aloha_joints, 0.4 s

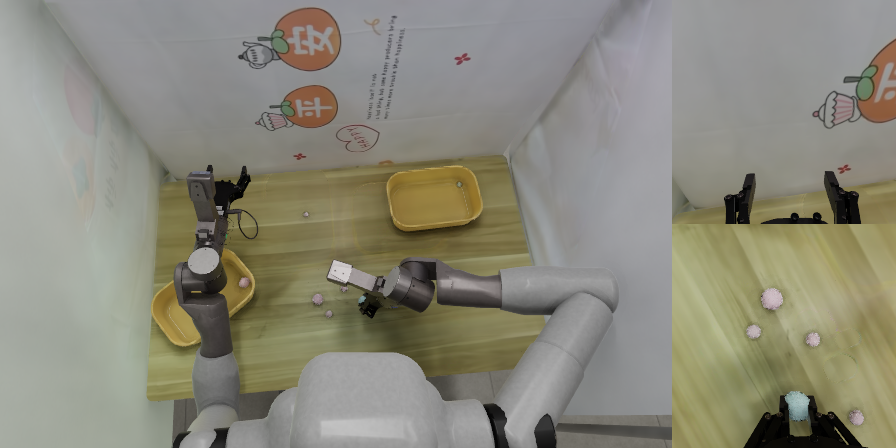R joints 77 46 -102 -123 96 56 -27, 299 -56 66, 14 29 -95, 89 -46 -1, 17. L joints -11 10 0 -117 -10 51 -3, 576 236 276, 97 -12 -23, -13 -99 0, 70. Camera 43 16 1201, 38 -2 -92, -8 -100 -2
[-0.193, 0.169, 0.003, -2.049, -0.167, 0.897, -0.056, 1.00, 1.341, 0.810, -1.778, -2.153, 1.669, 0.972, -0.480, 0.24]

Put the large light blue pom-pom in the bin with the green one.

[-0.193, 0.169, 0.003, -2.049, -0.167, 0.897, -0.056, 1.00, 1.521, 0.877, -1.842, -1.972, 1.388, 0.951, -0.004, 0.00]
